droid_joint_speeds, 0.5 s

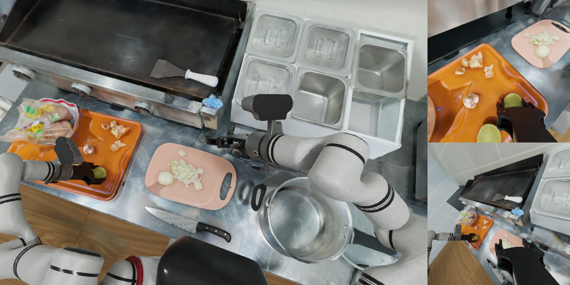R joints 85 74 -105 -86 -87 -80 226, 373 73 329, 25 61 -75, 54 -73 -42, 63. L joints 9 -79 56 75 109 97 -107, 209 499 34, 27 -21 -94, -61 -79 0, 51. Camera 146 20 901, 34 11 -93, 31 -95 0

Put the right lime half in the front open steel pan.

[0.13, 0.10, -0.02, 0.21, 0.01, -0.01, -0.08, 0.00, 0.01, 0.04, -0.03, 0.04, -0.03, 0.05, -0.04, 0.29]
